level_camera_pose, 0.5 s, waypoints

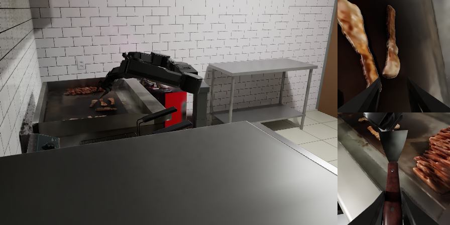R -341 492 2283, -30 61 -73, -91 6 42, 24. L -486 591 1967, -52 67 -52, -79 -62 0, 41. Base. Camera 995, 0 34 94, 100 0 0
R415623821470561427409506542024 L378648742448567448421438500041 B500500500

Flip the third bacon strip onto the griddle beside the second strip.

R415623821472562427409507541000 L387637733447580473421442482045 B500500499
